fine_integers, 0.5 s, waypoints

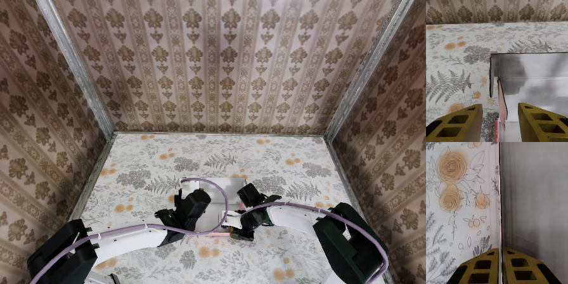R 224 -56 25, -6 50 -86, 100 1 -7, 1. L 332 93 138, 88 0 -48, 1 -100 0, 29. Camera -81 7 856, 67 2 -74, 3 -100 0
22395,-5613,2491,-19122,-18908,-4386,113,33201,9258,13831,27018,127,16011,2901

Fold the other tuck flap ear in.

22381,-5595,2500,-19103,-18906,-4388,0,33586,9217,12769,27272,61,15967,2954
